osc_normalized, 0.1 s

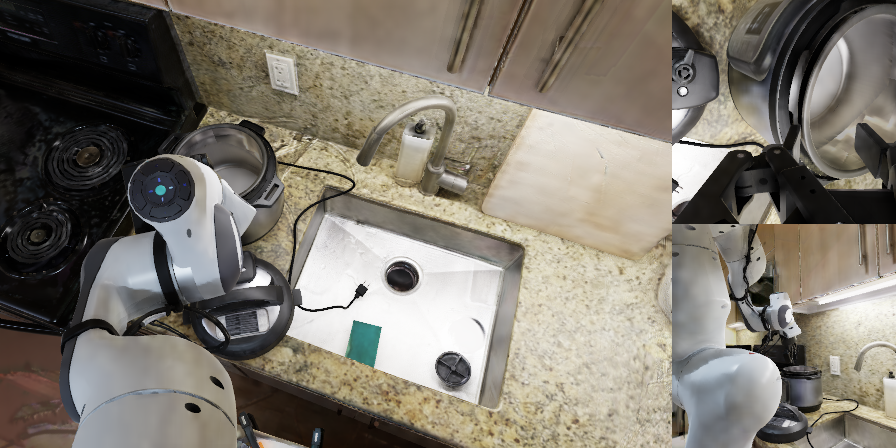R 480 309 419, 45 23 -86, 77 40 50, 41. Camera 142 -7 1114, 44 11 -89, 26 -97 0

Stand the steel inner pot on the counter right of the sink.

[0.011, 0.007, -0.057, 0.000, 0.000, 0.000, 0.49]
